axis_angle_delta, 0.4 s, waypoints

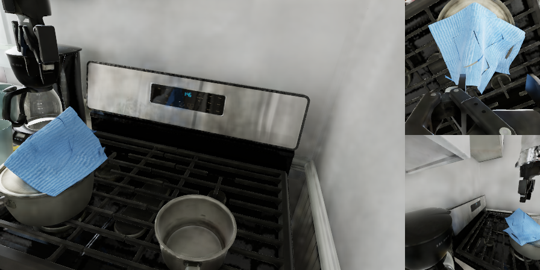R 453 -102 325, -1 -3 -100, 28 96 -3, 73. Camera 124 -605 474, 83 35 -43, 43 -90 10

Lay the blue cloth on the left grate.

position: 1.2 -4.7 -3.4; rotation: 0.76 -0.12 -0.63 2.5; gripper: 7.4
